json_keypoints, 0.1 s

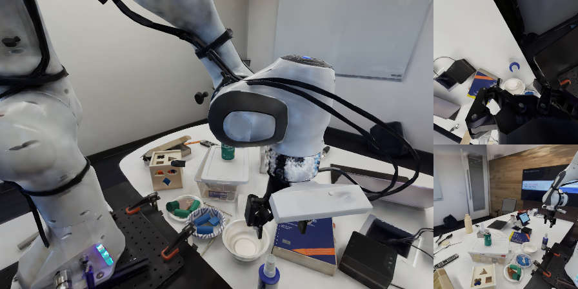R 290 -324 275, 3 0 -100, -78 63 -2, 88. Camera -20 -459 646, 62 64 -45, 71 -70 -2
{"arm": {"points": [286.2, -324.4, 394.8, 331.7, -357.8, 276.1, 247.9, -290.5, 273.7]}}

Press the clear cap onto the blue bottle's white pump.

{"arm": {"points": [283.0, -318.0, 391.3, 324.9, -351.4, 271.1, 241.6, -283.3, 271.4]}}
